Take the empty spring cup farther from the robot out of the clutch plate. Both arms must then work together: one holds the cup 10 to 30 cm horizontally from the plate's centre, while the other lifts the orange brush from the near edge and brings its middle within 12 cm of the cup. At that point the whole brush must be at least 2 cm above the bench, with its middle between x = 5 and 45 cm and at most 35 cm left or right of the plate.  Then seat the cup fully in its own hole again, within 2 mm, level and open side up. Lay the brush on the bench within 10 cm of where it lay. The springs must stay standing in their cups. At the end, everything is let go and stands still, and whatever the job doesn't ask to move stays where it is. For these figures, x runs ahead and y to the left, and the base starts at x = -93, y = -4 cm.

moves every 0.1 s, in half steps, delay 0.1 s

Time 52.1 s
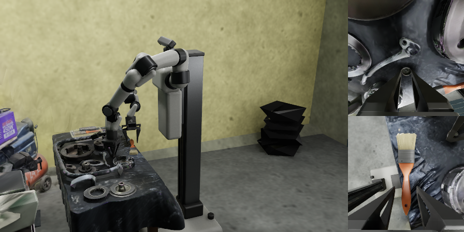C520 R447702692508591458401501483050e432652789 L425703658499600499531501595023e470586648

R492508505 L501502498500500500495
R494510504 L500502500500500500495
R496512505 L500502500500500500495
R496512505 L500502500500500500505
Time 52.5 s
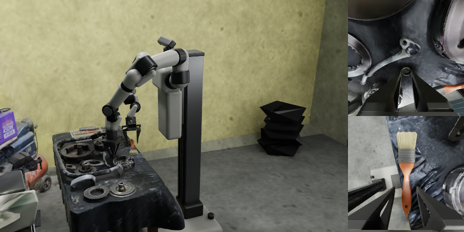C520 R446702693508591459401501483050e431650789 L425703658499600499531501595023e470586647

R494510504 Le505508491
R497510503e493488502 Le505508491
R494512504e491488501
R494510504 L504502495
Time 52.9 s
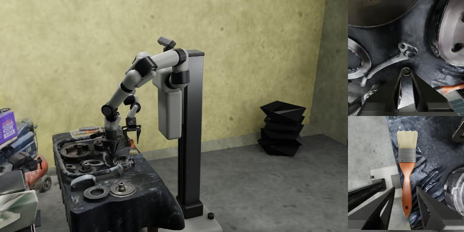C520 R446703692508591458401501483050e431649789 L424702659499600500531500595023e470587647

R500500500500500500500 L500500500
L500500500
hold
R497504501
